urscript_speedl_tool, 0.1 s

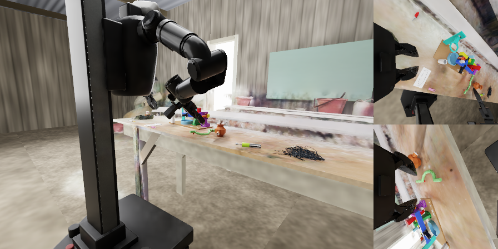R 79 182 1101, 49 68 55, -49 -30 82, 80. L -250 142 1486, 47 85 -24, -37 -5 -93, 32. Camera 258, 0 18 98, 100 0 0

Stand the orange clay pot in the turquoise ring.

speedl(in_tool([0.048, -0.186, 0.011, 0.67, 0.08, -0.16]), a=5) # right
rq_move(35) # right
speedl(in_tool([0.000, 0.000, 0.000, 0.00, 0.00, 0.00]), a=5) # left
rq_move(169) # left
